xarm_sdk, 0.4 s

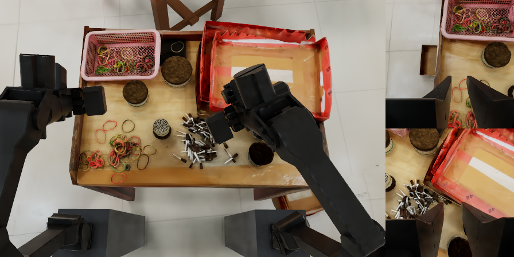R 290 -135 205, 50 14 -85, 43 -89 10, 19. L 313 260 192, 50 2 -87, 8 -100 3, 18. Camera 28 -15 882, 30 -1 -95, 0 -100 2
right.set_servo_cartesian([290.2, -135.1, 205.1, 173.0, -30.7, 29.5])
right.set_gripper_position(193)
left.set_servo_cartesian([312.7, 259.8, 192.4, 178.3, -30.1, 5.6])
left.set_gripper_position(174)

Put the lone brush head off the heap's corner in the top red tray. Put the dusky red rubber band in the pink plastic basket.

right.set_servo_cartesian([250.7, -47.4, 123.8, 175.2, -10.6, 53.4])
right.set_gripper_position(200)
left.set_servo_cartesian([290.7, 254.9, 112.9, 178.7, -9.5, 11.9])
left.set_gripper_position(180)
